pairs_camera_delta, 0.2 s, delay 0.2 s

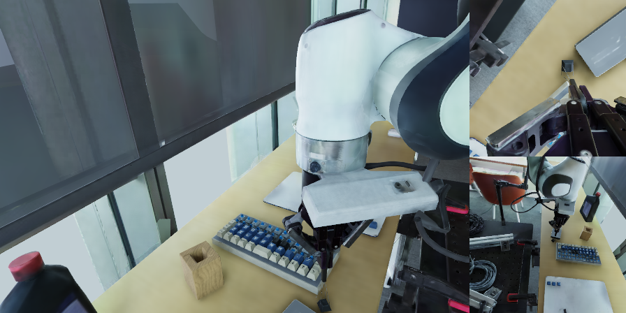R 142 161 449, 9 91 41, -99 14 -8, 8. Camera 450, -9 -91 -41

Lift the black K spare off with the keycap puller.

position x=+0 y=-2 z=+2 rotation rx=+0.0 ry=+0.0 rz=+0.0 grip=-7
